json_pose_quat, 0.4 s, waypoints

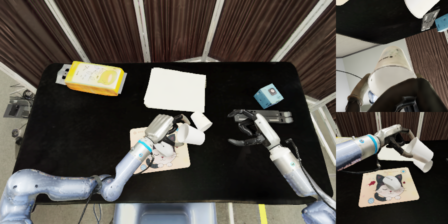R 399 -214 284, 3 100 -3, 98 -2 19, 70, tips -20 82 131, -33 138 142, -31 77 86, -48 80 77, -59 83 58. L 403 -72 191, -18 -92 -35, 92 -28 25, 68, tips 10 86 126, 27 146 142, 27 84 83, 38 88 64, 54 84 56. Camera 223 -20 854, 37 2 -93, 2 -100 -1
{"right": {"position": [0.399, -0.214, 0.284], "rotation": [0.436, -0.464, -0.547, -0.543], "gripper": 0.070, "thumb": [-0.020, 0.082, 0.131], "index": [-0.033, 0.138, 0.142], "middle": [-0.031, 0.077, 0.086], "ring": [-0.048, 0.080, 0.077], "little": [-0.059, 0.083, 0.058]}, "left": {"position": [0.403, -0.072, 0.191], "rotation": [0.417, 0.702, 0.429, -0.386], "gripper": 0.068, "thumb": [0.010, 0.086, 0.126], "index": [0.027, 0.146, 0.142], "middle": [0.027, 0.084, 0.083], "ring": [0.038, 0.088, 0.064], "little": [0.054, 0.084, 0.056]}}

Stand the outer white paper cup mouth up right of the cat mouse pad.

{"right": {"position": [0.393, -0.225, 0.299], "rotation": [0.434, -0.465, -0.549, -0.542], "gripper": 0.076, "thumb": [-0.020, 0.083, 0.130], "index": [-0.034, 0.138, 0.142]}, "left": {"position": [0.389, -0.096, 0.175], "rotation": [0.316, 0.789, 0.422, -0.316], "gripper": 0.065}}
